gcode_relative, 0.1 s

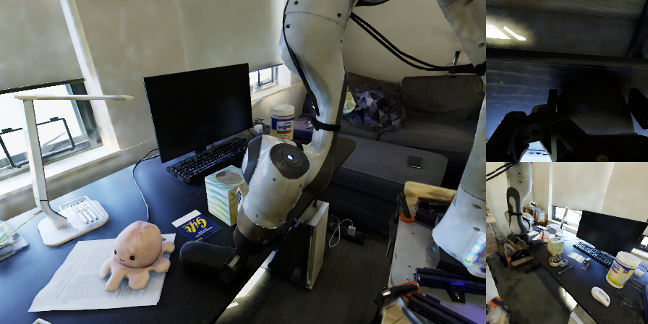R 445 262 16, 37 1 -93, -2 100 0, 73. Camera 172 612 519, 50 -74 -44, -84 -54 -5

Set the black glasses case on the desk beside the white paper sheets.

G91 G1 X0.0 Y-0.4 Z-0.1 A0.0 B0.0 C0.0 S87.6
